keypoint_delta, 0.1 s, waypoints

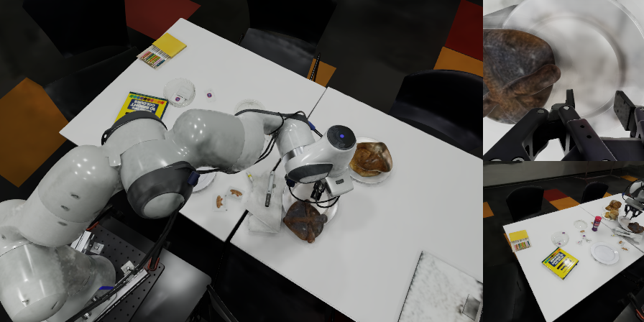R 261 998 408, 6 100 3, 46 -5 89, 45. Camera 1072, 1 89 45, 100 -1 0

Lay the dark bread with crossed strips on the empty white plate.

R442496388531505577530457575
